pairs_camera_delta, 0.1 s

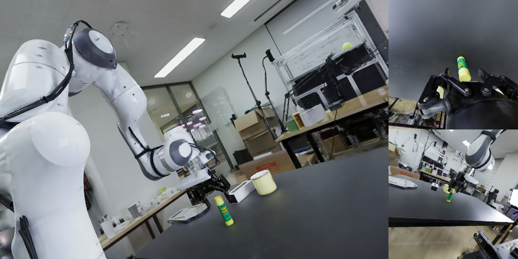R 100 289 870, 53 84 11, -79 45 42, 85. Camera 333, -44 -90 7

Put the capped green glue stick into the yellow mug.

position x=+5 y=+10 z=+3 rotation rx=+1.5 ry=+0.3 rz=+0.9
